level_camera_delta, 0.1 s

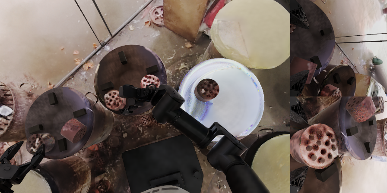R -220 817 140, -77 64 1, 2 1 100, 92. L -540 653 -57, 8 59 81, 100 0 -10, 92. Camera 857, -10 98 19, 100 10 0

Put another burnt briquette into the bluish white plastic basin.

R493499501500501500500
